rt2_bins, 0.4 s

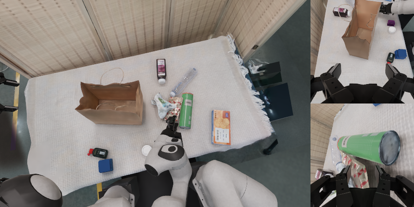R 328 -139 64, 65 -54 -54, -67 -7 -74, 47. L 463 445 441, 0 -57 -82, -100 0 0, 85. Camera 153 12 1008, 30 -7 -95, -21 -98 0

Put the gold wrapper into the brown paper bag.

0 133 123 124 127 128 128 196 128 128 128 128 128 128 0
